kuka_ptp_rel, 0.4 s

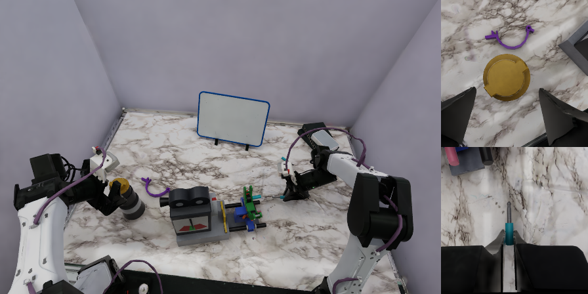R joints -2 113 76 -58 -44 -95, 337 -221 50, -6 70 -71, 100 4 -4, 10. L joints 33 58 49 -52 45 51, 230 342 172, 67 -39 -64, -51 -86 0, 87. Camera -77 5 810, 63 4 -78, 9 -100 3

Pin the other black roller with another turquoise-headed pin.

R: PTP_REL {A1 3.11, A2 -5.29, A3 -1.68, A4 -11.20, A5 -1.62, A6 -9.56}
R: GRIP(0.0)
L: GRIP(86.6)
